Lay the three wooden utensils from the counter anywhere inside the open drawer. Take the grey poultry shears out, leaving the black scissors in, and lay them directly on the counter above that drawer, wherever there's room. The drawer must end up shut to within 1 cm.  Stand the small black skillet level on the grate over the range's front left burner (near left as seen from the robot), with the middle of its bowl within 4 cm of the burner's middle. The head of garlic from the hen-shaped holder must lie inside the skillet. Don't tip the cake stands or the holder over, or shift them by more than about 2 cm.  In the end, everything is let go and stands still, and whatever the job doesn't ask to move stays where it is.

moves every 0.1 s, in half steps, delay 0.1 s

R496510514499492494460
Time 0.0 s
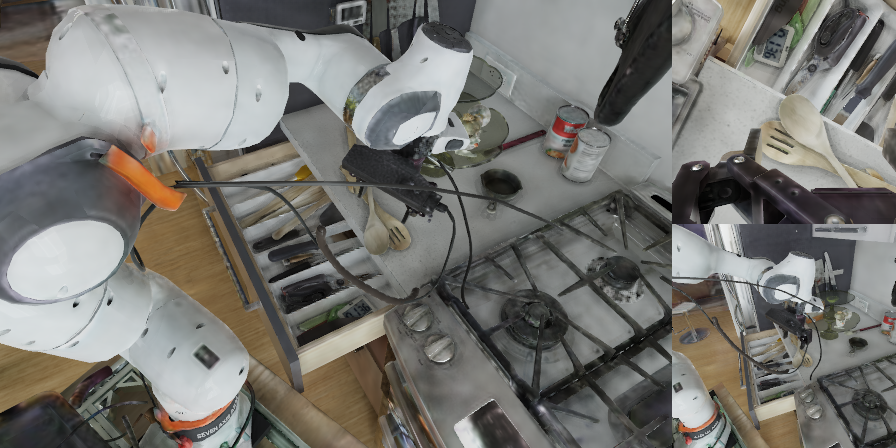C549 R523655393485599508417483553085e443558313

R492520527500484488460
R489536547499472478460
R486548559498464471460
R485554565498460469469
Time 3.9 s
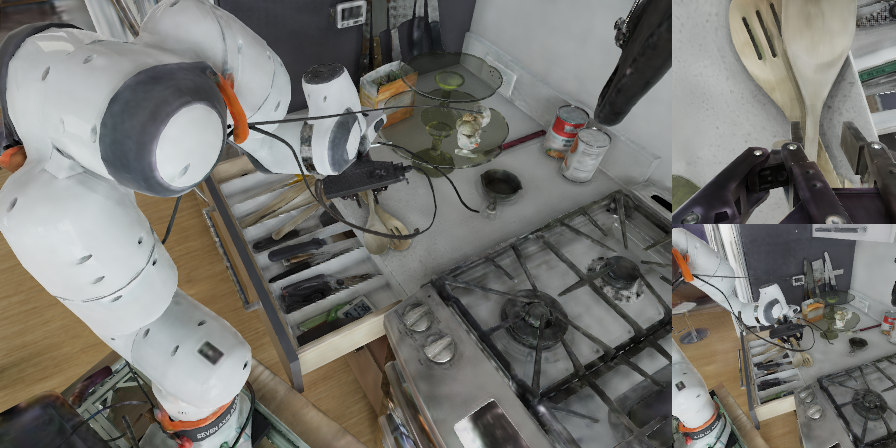C549 R520684425527596510404527495032e453559335

R511530508
R511528508
R509522505
R507520505
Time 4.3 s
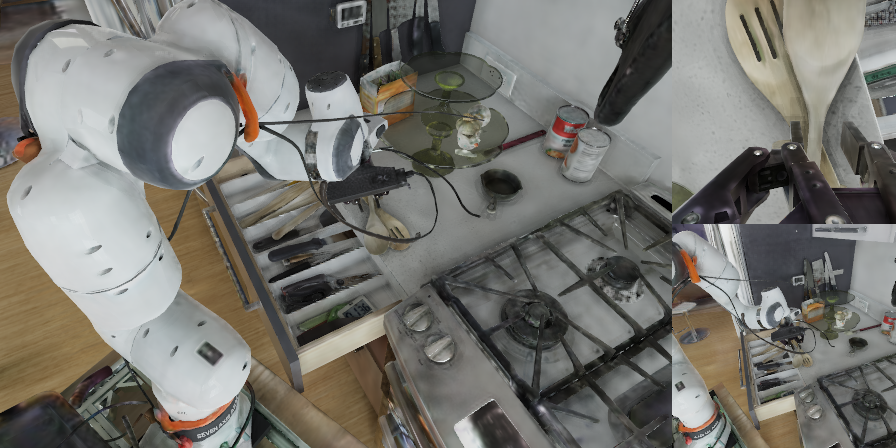C549 R522688426526596511404527494032e455559338

R507520505
R507518505
R508514503
R506508503
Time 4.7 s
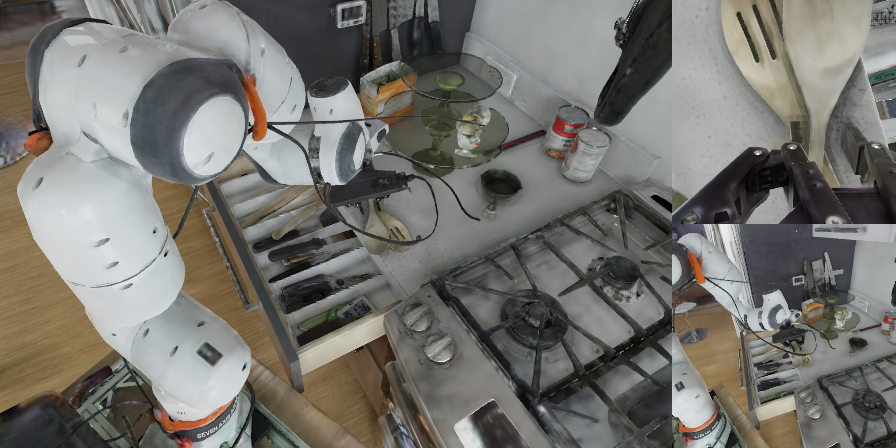C549 R522691426526596510404527494032e456560340

R506504503
R504502501
hold
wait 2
R502500500500500500468
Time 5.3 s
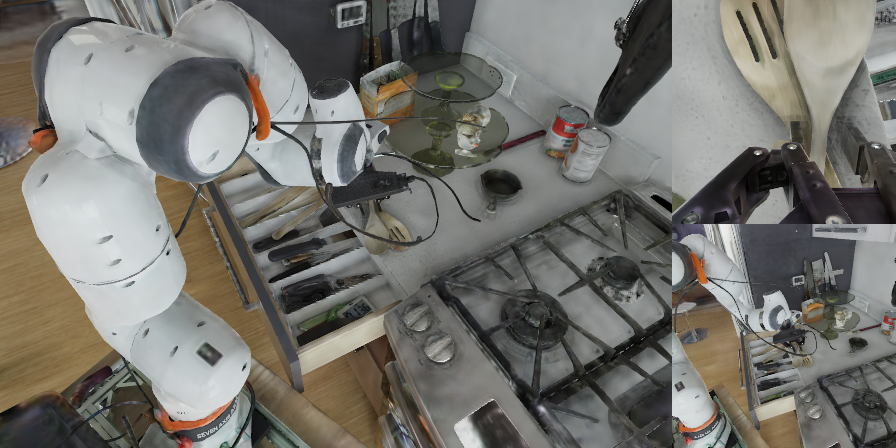C549 R522691427526596511404527494032e457560340

R502500500500500500468
R502500500500500500472
R500502498500500500481
R498502498500500500487
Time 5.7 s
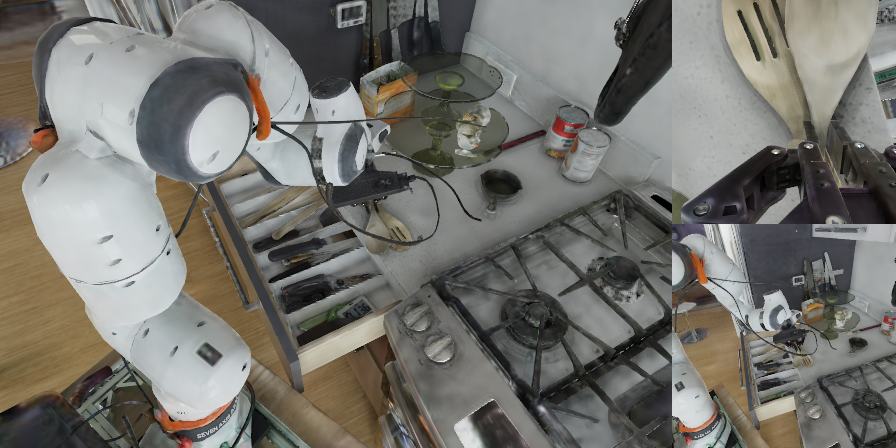C549 R523691427527596511404527494013e457560340

R498502498500500500487
R498502498500500500487
R496502497
R496502497
R496502497
R496502497
R484486488
R471470478
R462456470
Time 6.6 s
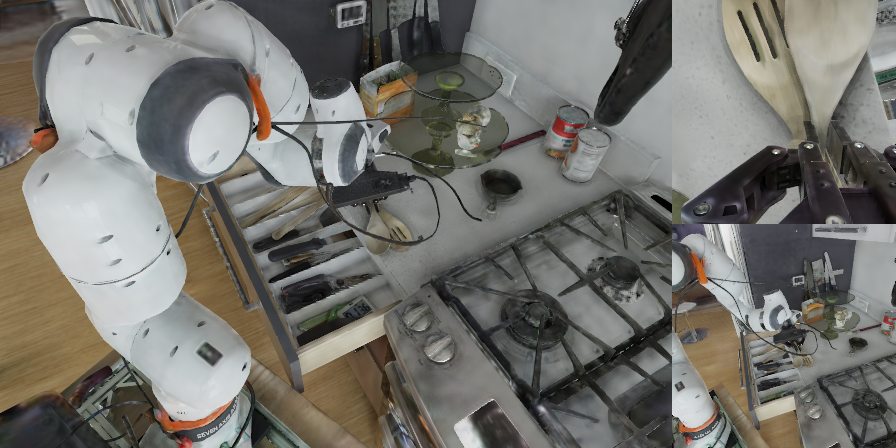C549 R523691427527596511404528494013e456560339

R453442463
R460446466
R470456471
R479468479
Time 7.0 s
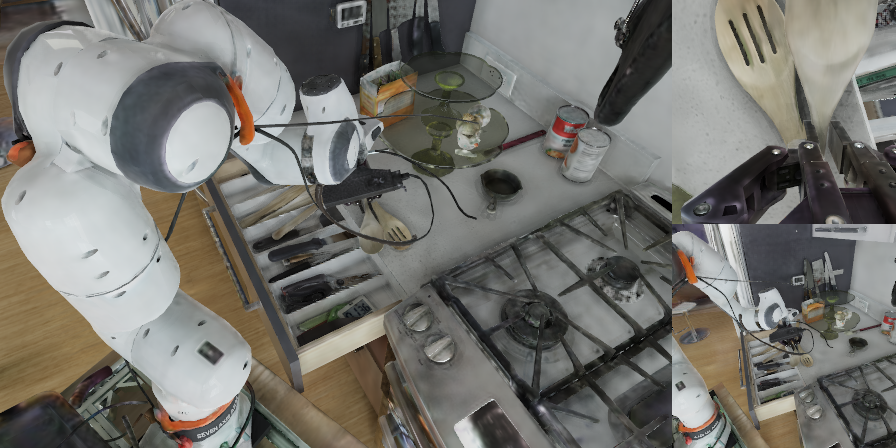C549 R519686424528595511404528494013e453559335

R484478484
R489484490
R493488495
R496494499
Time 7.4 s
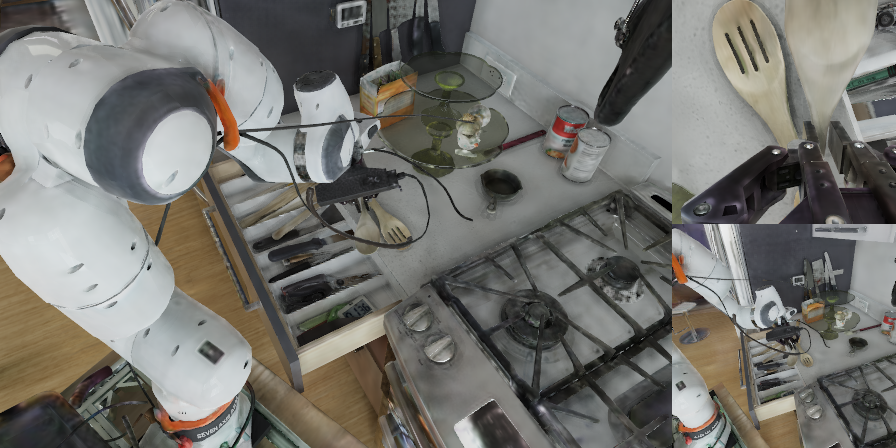C549 R517684422527596511404528496013e450558331

hold
hold
R502502502
R504502503
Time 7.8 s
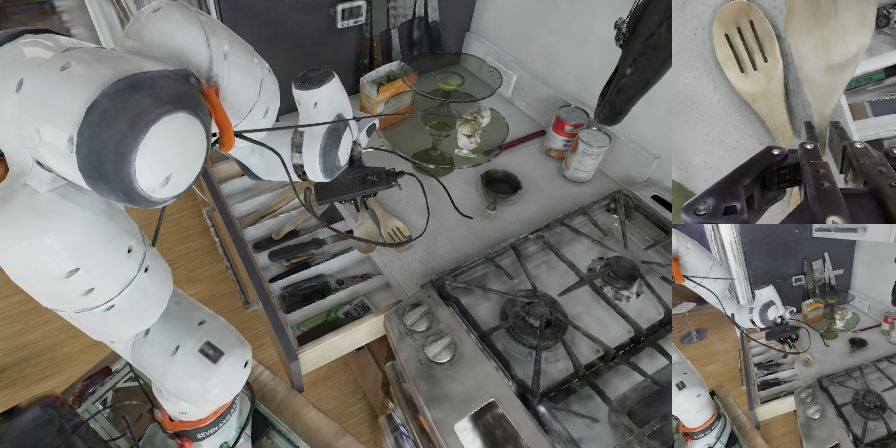C549 R516683422527596511404527494013e450558330

R504502503
R504502503
R504502503
R504502501
R504502501
R504502501
R504502501
R504502503
R504502503
R502502502
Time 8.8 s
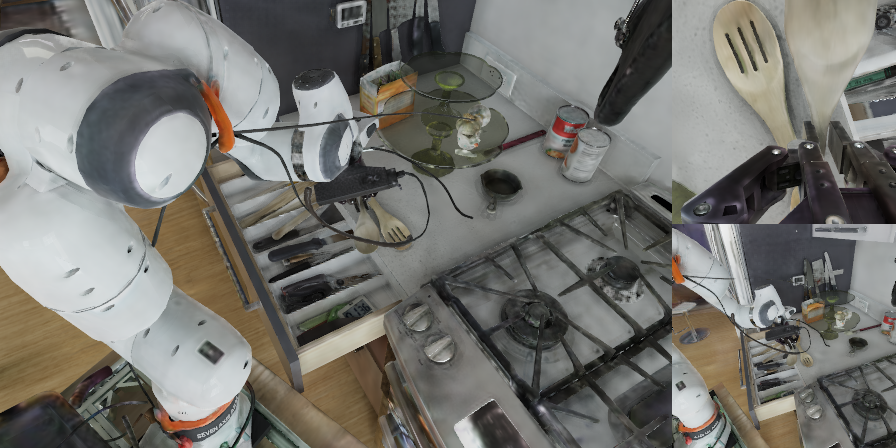C549 R517684422527596511404527494013e450558330

R502502502
R501500504
R503500505
R503498505
R503498505
R502500502
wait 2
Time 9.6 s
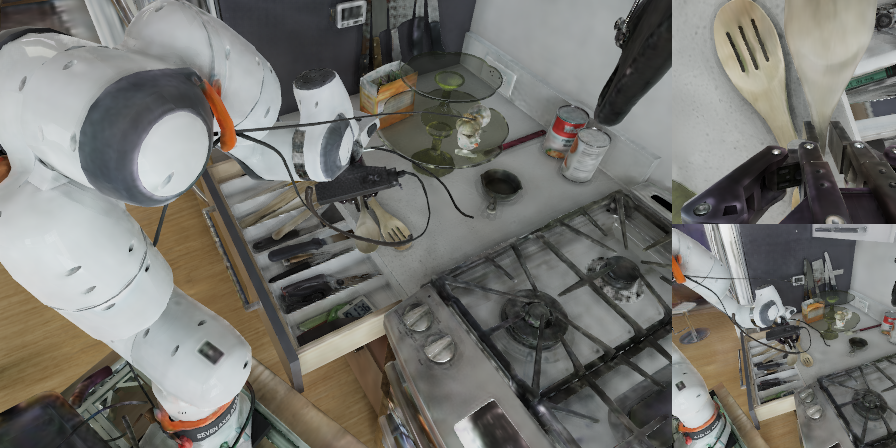C549 R517684422527596511404527494013e450558331

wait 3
R479500521498492500490
R456500540496484499490
R437502558494478499490
R426504566494476499490
R424504566492474499490
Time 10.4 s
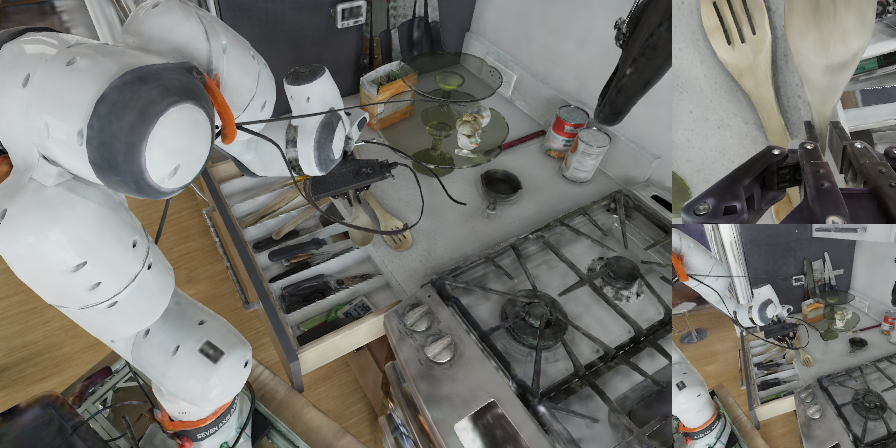C549 R511684428526596512405528487013e450558333

R426504564492474499490
R428504565492474497490
R432504563490476497490
R432504563490476497490
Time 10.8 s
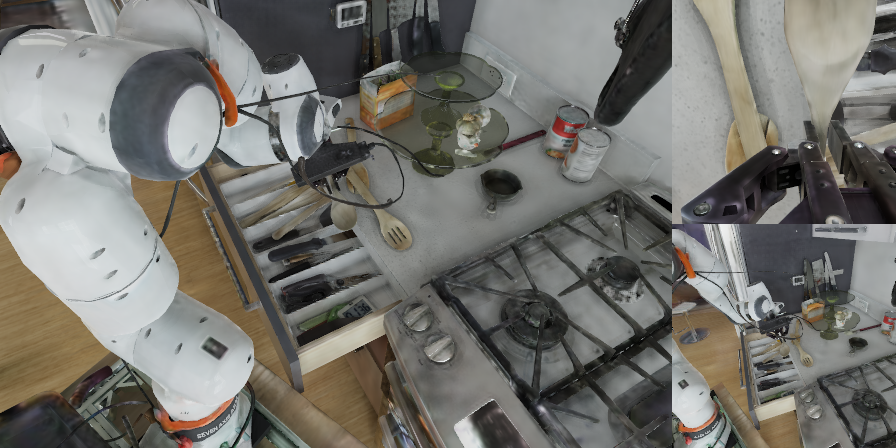C549 R500684438525596513408528474013e450559337

R434504563490474497490
R434504563491474495490
R436508564491474495490
R434514565491474495490
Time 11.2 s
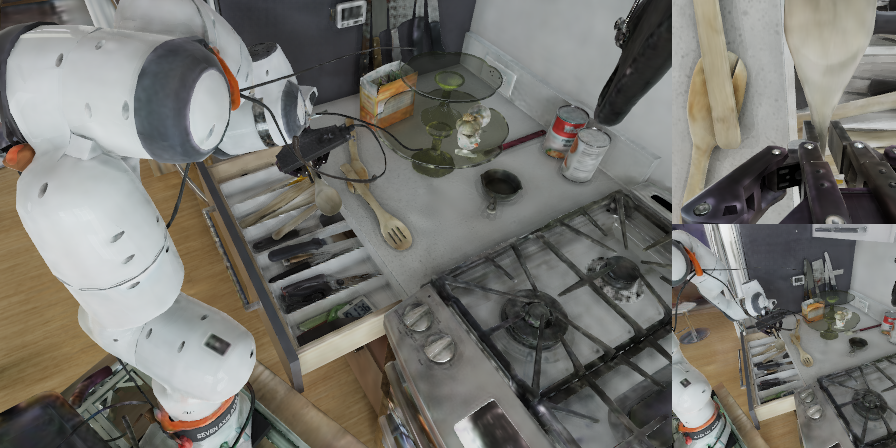C549 R487684449524596514413528460013e450560343

R436518564491474495490
R448540555493478495490
R459562549493482495490
R470574540495486495490
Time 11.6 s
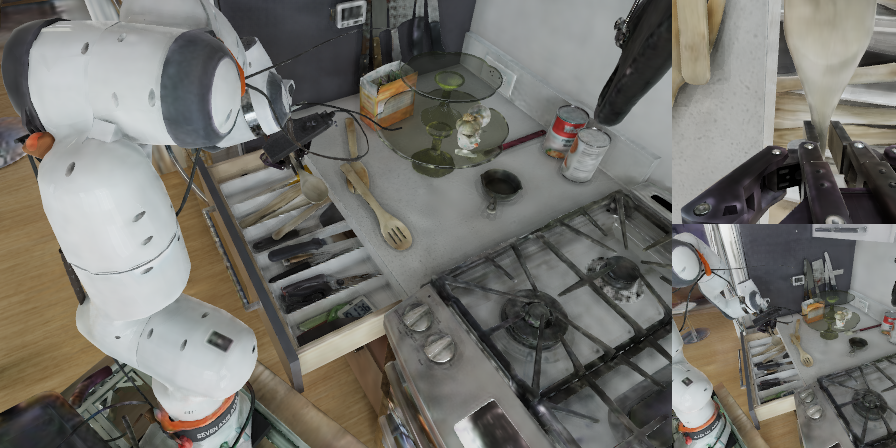C549 R478688457524596513419527448013e452562350

R482588530496492497490
R488596525
R496598518
R500592514
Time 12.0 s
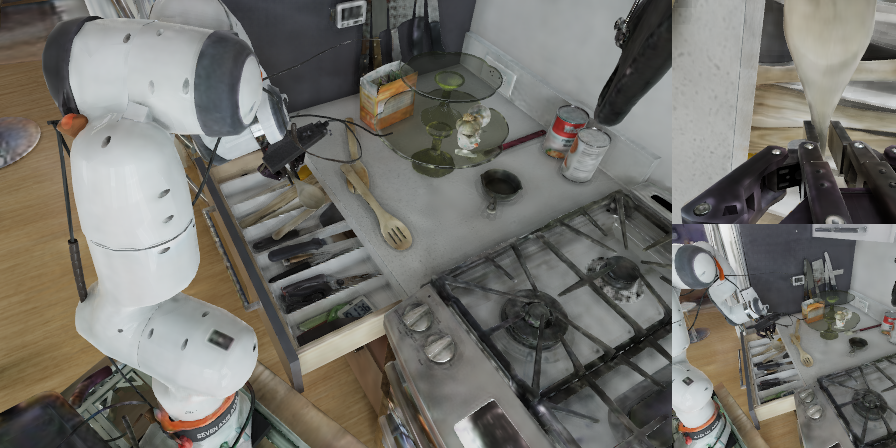C549 R476702459523597512422526443013e456567360

R502580512
R502566512505504497490
R500552512505504497490
R499538510505504497490
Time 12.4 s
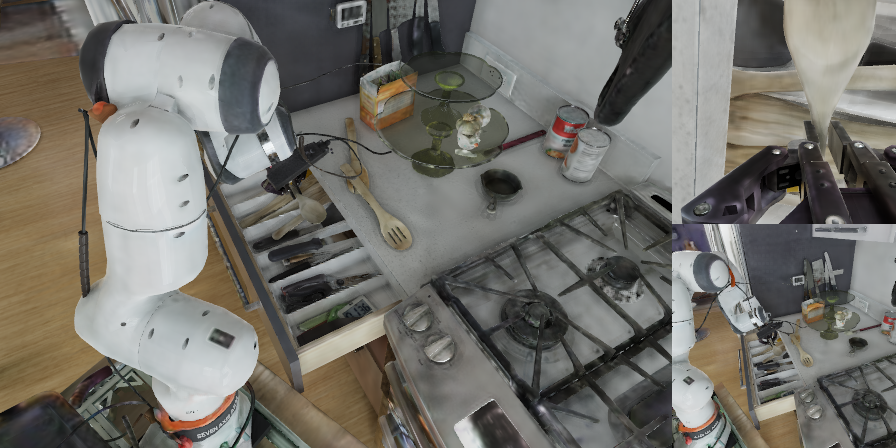C549 R476713460523597511422525443013e459572367

R499530510
R499522508
R499520508
R499518506
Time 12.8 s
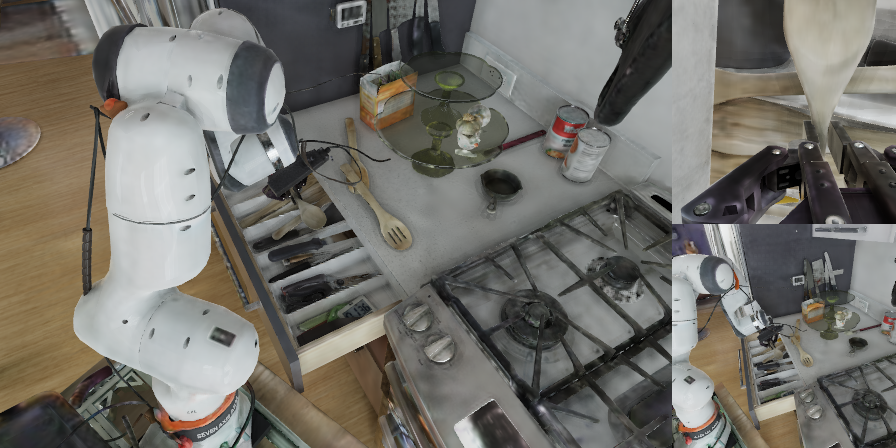C549 R476717460523597511421525444013e459574370

R499520506
R497520506
R497516504
R497510504505502497514
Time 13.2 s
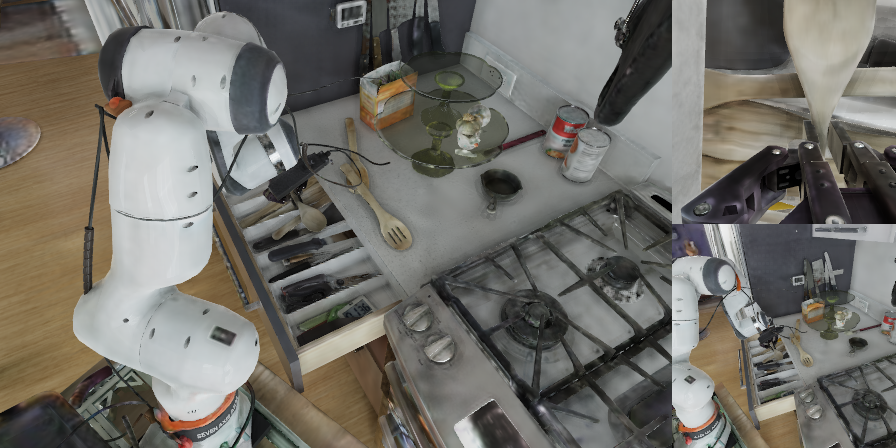C549 R476720460523597511421525444013e460575372

R499504504505502497513
R499500504505502497513
R499498504505502497505
R497500504
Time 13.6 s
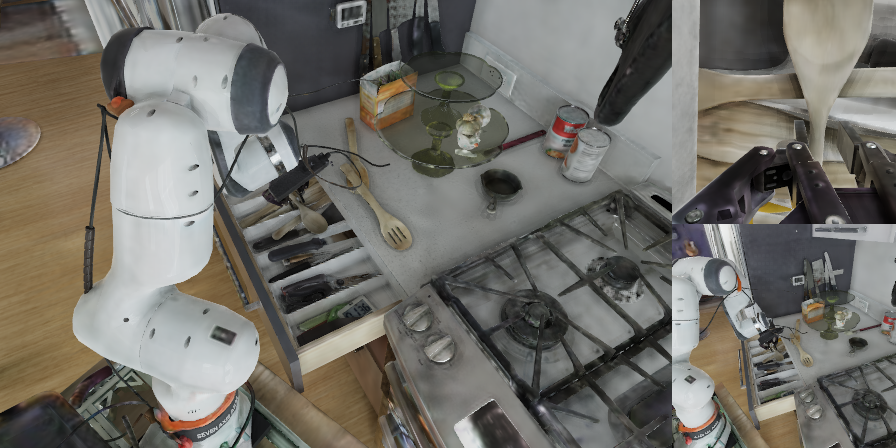C549 R476721461523596512421526444026e459576373

hold
hold
hold
hold
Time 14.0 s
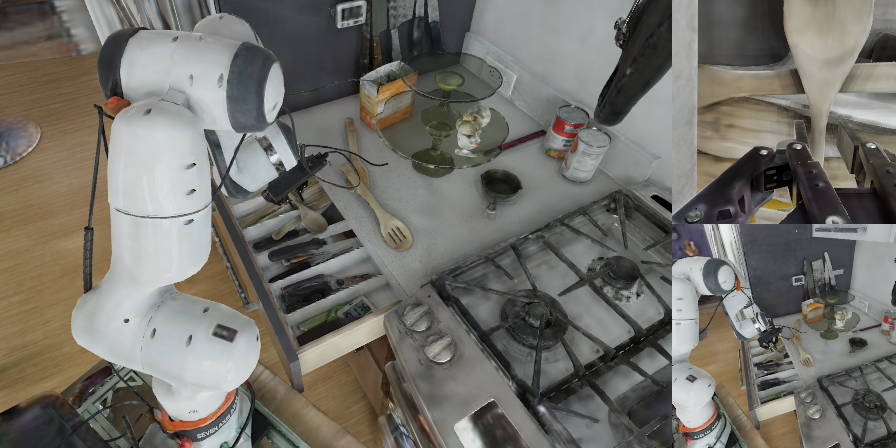C549 R476721461525596513421528445026e459576373

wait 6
R500466498
R500434498
R499388496
R501350492
